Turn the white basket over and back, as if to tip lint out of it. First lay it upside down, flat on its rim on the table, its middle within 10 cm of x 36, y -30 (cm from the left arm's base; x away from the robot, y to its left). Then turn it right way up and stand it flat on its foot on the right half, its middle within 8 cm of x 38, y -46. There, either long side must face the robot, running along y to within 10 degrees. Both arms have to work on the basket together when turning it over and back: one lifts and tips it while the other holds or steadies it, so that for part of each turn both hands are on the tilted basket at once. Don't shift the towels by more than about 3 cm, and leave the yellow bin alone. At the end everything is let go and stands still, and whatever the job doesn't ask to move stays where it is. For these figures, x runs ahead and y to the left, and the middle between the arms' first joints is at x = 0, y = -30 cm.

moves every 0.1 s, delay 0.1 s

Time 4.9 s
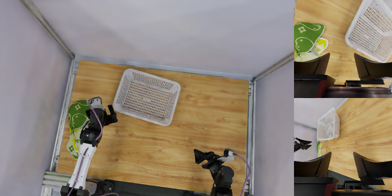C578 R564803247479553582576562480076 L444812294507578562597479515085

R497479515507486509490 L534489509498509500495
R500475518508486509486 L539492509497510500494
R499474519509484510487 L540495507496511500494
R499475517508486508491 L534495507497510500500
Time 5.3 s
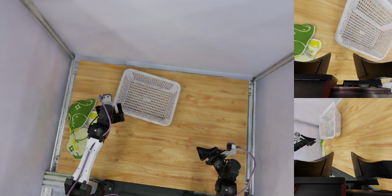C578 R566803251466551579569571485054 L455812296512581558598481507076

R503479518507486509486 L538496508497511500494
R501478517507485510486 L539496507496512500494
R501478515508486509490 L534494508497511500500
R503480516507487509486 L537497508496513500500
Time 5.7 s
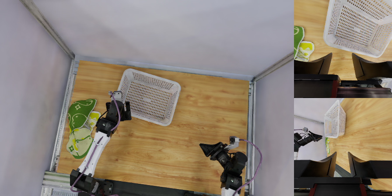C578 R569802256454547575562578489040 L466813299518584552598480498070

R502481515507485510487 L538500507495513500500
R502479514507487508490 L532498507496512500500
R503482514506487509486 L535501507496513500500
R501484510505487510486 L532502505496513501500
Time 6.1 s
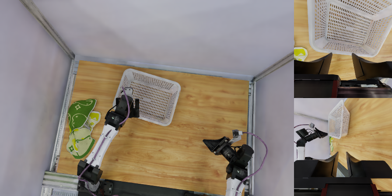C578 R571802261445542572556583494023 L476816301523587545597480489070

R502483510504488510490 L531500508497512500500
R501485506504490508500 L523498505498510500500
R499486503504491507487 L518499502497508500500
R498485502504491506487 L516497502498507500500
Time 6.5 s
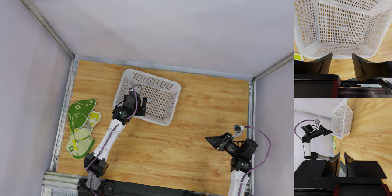C578 R573801264436538567549587498004 L484819303526589539596480481070

R499485504504492506493 L517495504499507500500
R500486504503493506500 L517497502499508500500
R499487502503494506500 L514498501499507500500
R499487502503494505500 L512497501499506500500
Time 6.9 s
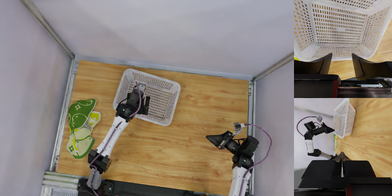C578 R573801265433536565546589499000 L488820305527589536595480478070

R500486503504494505500 L511496502499506500500
R500487503504494505500 L512495502499506499500
R500487502503494505500 L512496501499506499500
R499487500503495504500 L509496498500505499500
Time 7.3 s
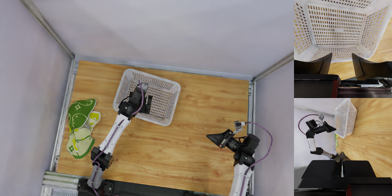C578 R574801266430534563544590500000 L490821306528590534595480475070

R498487500504496504500 L506495498500504500500
R498487499504496503500 L505493498501503499500
R498487499504497503500 L504493499501503499500
R499489499503497502500 L504493500501503499500
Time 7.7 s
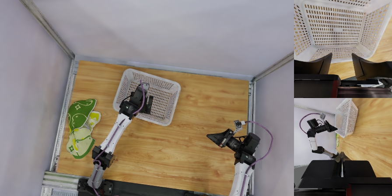C578 R574799266429532562542591502000 L491821306528590533595480475070

R499492500502498502500 L504493500501503499500
R499496500 L504493500
L503496500
L502500499
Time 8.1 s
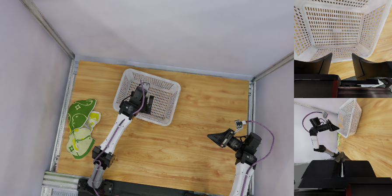C578 R573797266427529561541591505000 L492819306530590533594479472070

R500502500
hold
hold
hold
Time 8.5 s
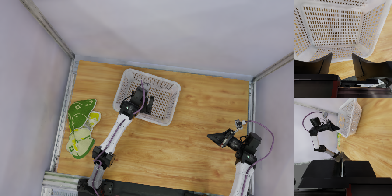C578 R573797266427530561540591504000 L492820305530590532594479472070

L500498501
L500498501
hold
hold
hold
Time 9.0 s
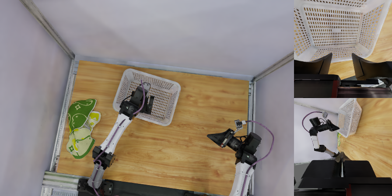C578 R573797266427530561540591504000 L492819305530590533594479472070

hold
L500516499498500501500
L501531498495501502500
L501533498494501502500
L500541496492502503500
L499543494490502503500
L498538491490502504500
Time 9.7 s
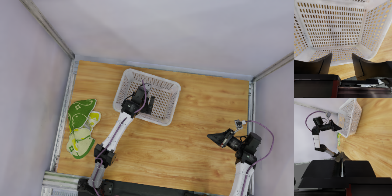C578 R573797266427530561540591504000 L493829305528592526594479472070

L497533489490502505500
L494525484489502507500
L493515480490503507500
L492506473490503508500
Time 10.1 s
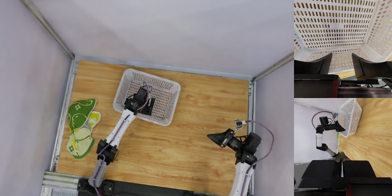C578 R573797266427530561540591504000 L492838302524596517594482473070

L489502467490503510500
L487500461489503511500
L483500458489502512500
L478499450491501512500
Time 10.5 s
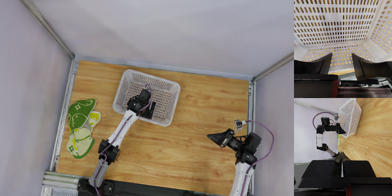C578 R573797266427530561540591504000 L492839295519598509594485471070

L474496444493500511500
L478488454497499508500
L484482462503498505500
L486485467505497503500
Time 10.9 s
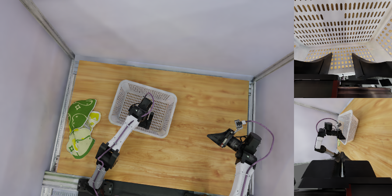C578 R573797266427530561541591504000 L486840280510600500594491469070

L484492466503497504500
L483493461502497505500
L483494461502497506500
L484494466503496507500
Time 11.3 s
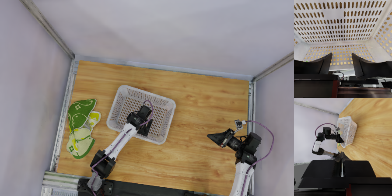C578 R573797266427530561541591504000 L483839269507600502594494468070

L486492472504496507500
L494481485509496506500
L498472491514496505500
L507459496518496504500
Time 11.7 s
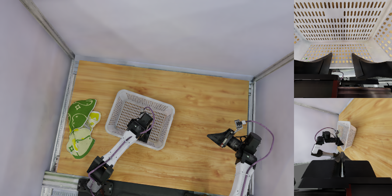C578 R573797266427530561541591504000 L483836264503600507594499467070

L512451499521496504500
L520453504522496503500
L526458508524496503500
L518470507519495503500
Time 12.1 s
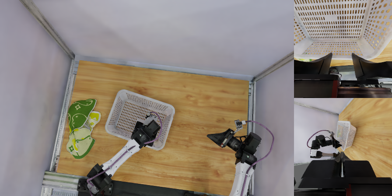C578 R573797266427530561541591504000 L493824263503597525593506465070

L519478506518495504500
L522484508517494504500
L529487509518495505500
L534492509519496505500
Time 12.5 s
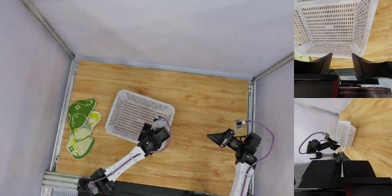C578 R573797266427530561541591504000 L505818263504591542593512465070

L532495508519496505500
L520496509516495504500
L515496511516495503500
L513496512515495502500
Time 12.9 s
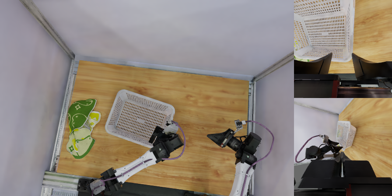C578 R573797266427530561541591504000 L514818262503586551591518464070

L515495513515495501500
L514496512513495500500
L511497510512496500500
L507497510511496500500
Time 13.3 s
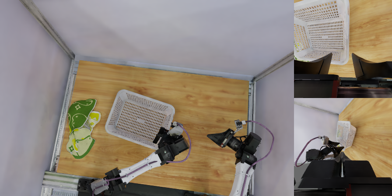C578 R573797266427530561541591504000 L519819263502582558591523465070

L507497511511496500500
L508497511511496499500
L508498510511496499500
L508498510511496499500
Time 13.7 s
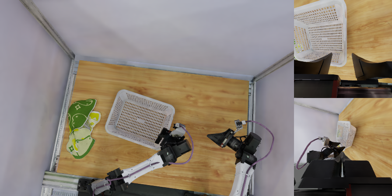C578 R573797266427530561541591504000 L522820264502579562591525466070

L506497510510496499500
L503497509509496500500
L500496509507496499500
L499495509507496499500
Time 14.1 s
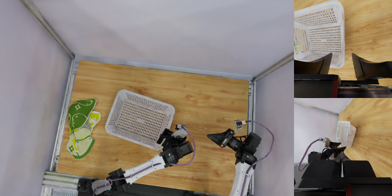C578 R573797266427530561541591504000 L524820264502577564591526466070

L499494508506496499500
L498494508506496500500
L497495506505496500500
L498496504504497499500
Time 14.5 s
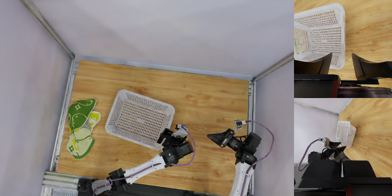C578 R573797266427530561541591504000 L523820266501574567591527469070

L500498503
hold
hold
L499501498
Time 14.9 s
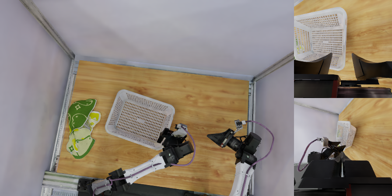C578 R573797266427530561541591504000 L524819267500572569592527472070

L499501498
L498501498
L498501498
L498501499
L498502499
L498501499
L498500499
L499499499
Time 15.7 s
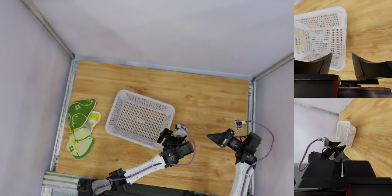C578 R573797266427530561541591504000 L523820267500573569592527472070

L500498499
L500498500
L500497500
L500497500
L500510507
L499523515500502500500
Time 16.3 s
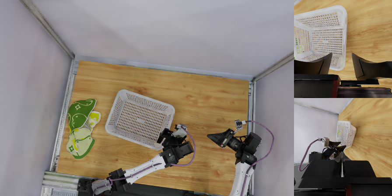C578 R573797266427530561541591504000 L523820267500573569592527472070

L499532520
L501523518
L503518520500502498500
L505518518500503498500
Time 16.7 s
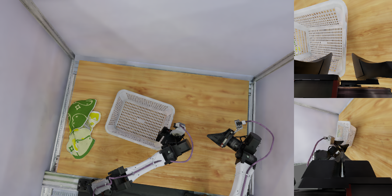C578 R573797266427530561541591504000 L522827271500572569592527471070

L503524515499503500500
L501524513499503501500
L502523512499503501487
L501523510498502501487
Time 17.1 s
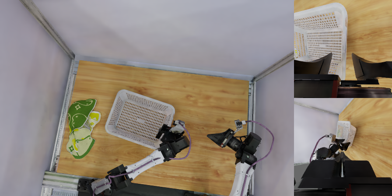C578 R573797266427530561541591504000 L523831274502572570592526470066

L501523508498502502490
L500523508498502502500
L499524507498502503500
L499526506497502503489
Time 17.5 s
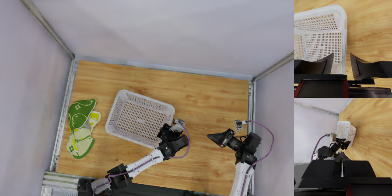C578 R573797266427530561541591504000 L523832275504571570592525470056

L499525507497501503489
L499524506497501503482
L498525505497501504489
L498524503497502504460
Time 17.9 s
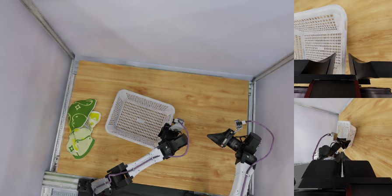C578 R573797266427530561541591504000 L523833276504571570592524470035

L498522503497502504464
L497522502497501504476
L498521502497500503487
L498520502497500503487
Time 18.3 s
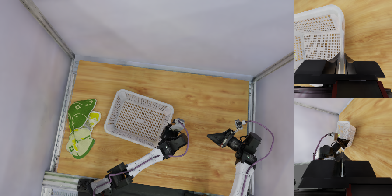C578 R573797266427530561541591504000 L523834276504571570591525469013

L499520502497500503487
L498519501497500503490
L498519501497500502490
L498519501497500502490
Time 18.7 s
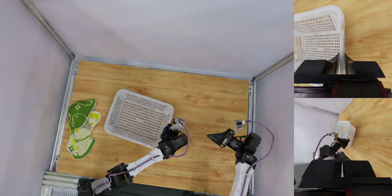C578 R573797266427530561541591504000 L523834277504571571591526469013

L498519501496500503490
L498519501496500503490
L498519500496500503490
L498519500496500502490
L498519500496500503490
L498519500496500503490
L498519500496500502490
L498519500496500503490
L498519500496500503490
L498519500496500503490
L498519500496500502532
L498519500496500502532
L498519500496500503528
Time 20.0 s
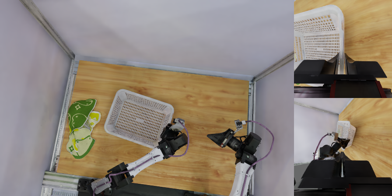C578 R573797266427530561541591504000 L523838277503572569591526468042

L499505499
L497498499
L497498499
L497497499
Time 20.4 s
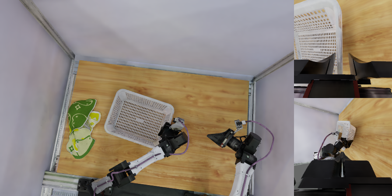C578 R573797266427530561541591504000 L524839277504573568591526468044

L496498500
L495498501
L494498501
L492498502
L493498502500499501460
L493498502500499501460
L491498502500499502469
L496497499500499499488
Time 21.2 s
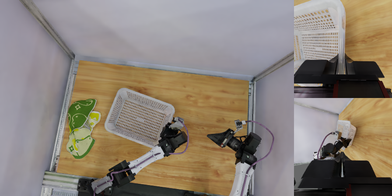C578 R573797266427530561541591504000 L523839278502573569591527468012

L496498499500499499488
L496498498500499499488
L496498498
L496498499
L496498498
L496498498
L496498498
L497498498
L496498498
L496498499
L496498498
L496498498
L496498498
L496498498
L497498498
L496483499498499496490
L495468499497499493490
L494455499496499490490
L495441499496499487490
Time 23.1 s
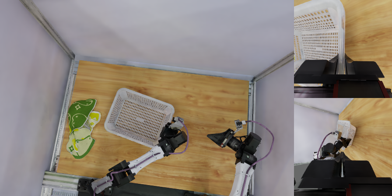C578 R573797266427530561541591504000 L520838278501575567590528467012

L500427499496499482490
L506415498498499479490
L508425497500499481490
L508438496502500485490
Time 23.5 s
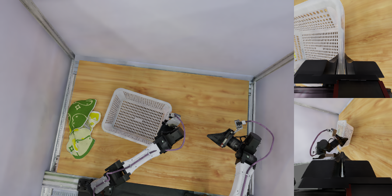C578 R573797266427530561541591504000 L520829279507579561593517467012

L506435496502500485490
L504426498502499483490
L505428499503499483490
L504419500504499481490
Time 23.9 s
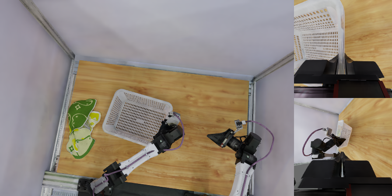C578 R573797266427530561541591504000 L521823278512581558594509467012

L502429499505499484490
L502433499506500486490
L501426500505499484490
L500415500505499481490
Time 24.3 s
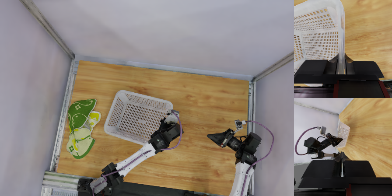C578 R573797266427530561541591504000 L521818277517582555595502468012

L501419501506499482490
L499417501505499482490
L496430497505499486490
L497423497504499481490
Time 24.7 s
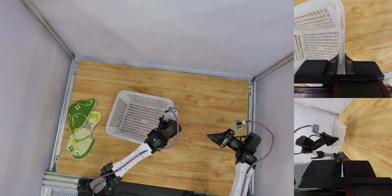C578 R573797266427530561541591504000 L522804279527580554595488470012

L496423498503498478490
L495427496502498479490
L496416497503497474490
L497425495505498478490
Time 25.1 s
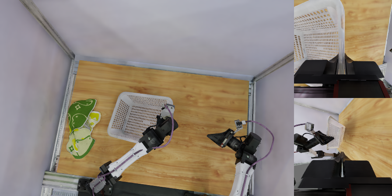C578 R573797266427530561541591504000 L522797280535579550593475475012

L497419492504498474490
L497426492506499478490
L496418493505498473490
L496424494507498477490
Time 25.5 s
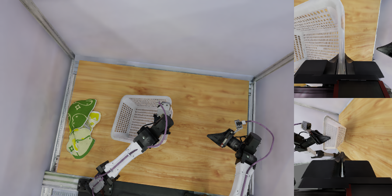C578 R573797266427530561541591504000 L521790279543577547590463479012

L497418494506497472490
L499427495508498477490
L500425494506497472490
L498424494505497469490
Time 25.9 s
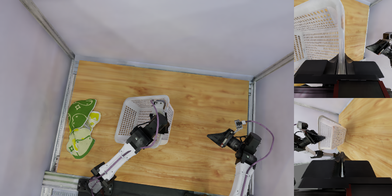C578 R573797266427530561541591504000 L521783279550573547586451483012

L498423494504496465490
L499426495506497470490
L502421494507497468490
R499500500 L505419493508497465490
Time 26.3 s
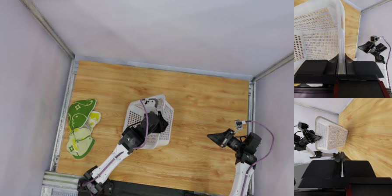C578 R573797266427530561541591504000 L519776280560565547576436492012

R497500500 L503420491506497462490
R498500500 L501425492507497468490
L502427493510499474490
R494501501 L503426493511499472490
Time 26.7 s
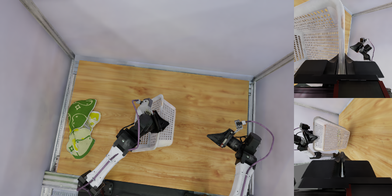C578 R573797266427530562541591504000 L519771280568556548563423500012

R489502501 L501430490509498468490
R481502501 L497434489507497464490
R475502503 L496431489508496460490
R482501504 L499427491511498465490
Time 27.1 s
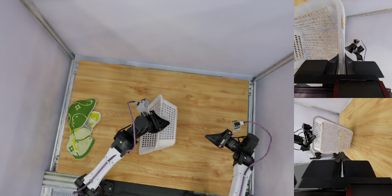C578 R568797265426529561540592504000 L519771279573546550550414507012

R481502506 L500429491511499464490
R480503507501502498500 L502435490510500463490
R472505506 L498443489509499461490
R468503507 L495445488508499460490
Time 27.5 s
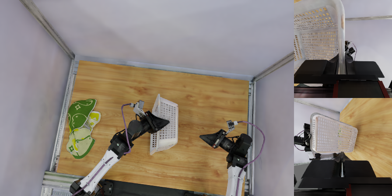C578 R561798265425530560540592504000 L518767280579528555529405508012

R470502509501503498500 L494455488506501461490
R472502510502504498500 L491464488505502463490
R476503511501504499500 L486476487504503465490
R478504511501504499500 L482487487503503467490
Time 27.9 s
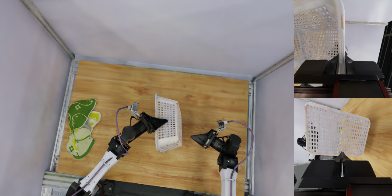C578 R550799265425530559540592504000 L516767281581506558502400508012

R482506511502504499500 L481496486503504470490
R486508510502504498500 L483500486503504475490
R490507509502504498500 L487500487503504480490
R493505509502504498500 L490500488503504485490
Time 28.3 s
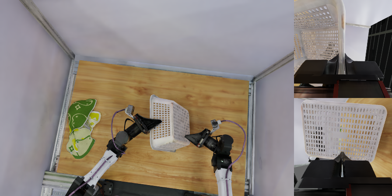C578 R545801266425531559540592503000 L511772281580488559480402507012

R495506509502504499500 L491500489502504488490
R495507507502503499500 L493501488501504490490
R495508506 L495501489501504492490
R495508505 L496501489500504493490
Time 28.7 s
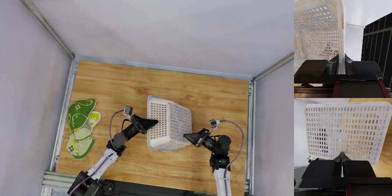C578 R544802267427530561540592504000 L507775281578480559472404505012

R495508504 L497501489500504494490
R495509504 L498502489500504494490
R495509504 L499503489499504495490
R495510504 L499503490499503495490
